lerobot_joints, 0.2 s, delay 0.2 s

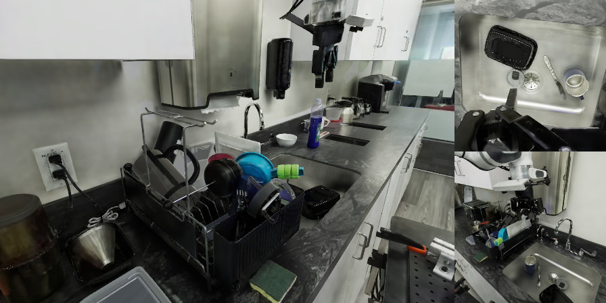R joints -8 -14 -12 -123 -12 108 -15, 435 -207 384, -4 -12 -99, 4 99 -12, 84. Camera 245 566 448, 55 -76 -35, -81 -58 -1
{"j1.pos": -8.1, "j2.pos": -14.1, "j3.pos": -12.2, "j4.pos": -122.6, "j5.pos": -11.7, "j6.pos": 108.3, "j7.pos": -15.3, "grip.pos": 100}

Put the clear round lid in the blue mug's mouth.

{"j1.pos": -12.7, "j2.pos": 1.5, "j3.pos": -10.6, "j4.pos": -113.5, "j5.pos": -11.5, "j6.pos": 114.8, "j7.pos": -16.7, "grip.pos": 100}
